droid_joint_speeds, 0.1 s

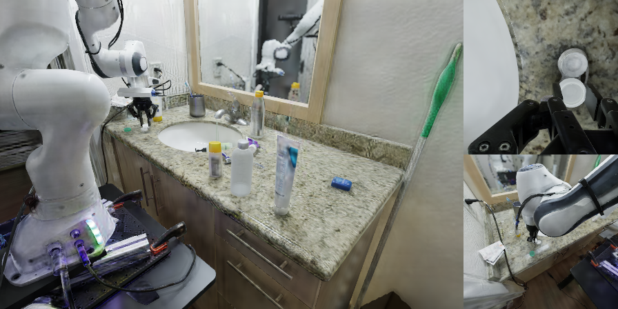R joints 46 25 0 -115 1 140 1, 428 432 30, 0 0 -100, -67 74 0, 30. Camera -87 -574 398, 66 60 -44, 68 -74 1

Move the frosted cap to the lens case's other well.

[0.00, 0.01, 0.00, -0.01, 0.00, 0.03, 0.00, 1.00]
